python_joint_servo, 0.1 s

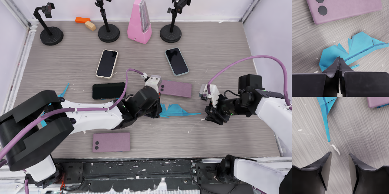R joints -10 77 37 -41 -34 -72, 217 -274 44, 20 53 -83, 91 -41 -4, 35. L joints -56 111 53 16 -4 -39, 248 -81 20, 47 -57 -67, -38 -82 44, 0. Camera 15 -13 709, 38 -1 -92, 0 -100 1
right.servo_j([-0.176, 1.338, 0.641, -0.724, -0.592, -1.249])
right.gripper.move(0.035)
left.servo_j([-0.984, 1.929, 0.926, 0.271, -0.073, -0.684])
left.gripper.move(0.000)

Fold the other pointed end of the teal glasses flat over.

right.servo_j([-0.225, 1.340, 0.596, -0.668, -0.678, -1.122])
right.gripper.move(0.034)
left.servo_j([-0.986, 1.929, 0.931, 0.244, -0.077, -0.688])
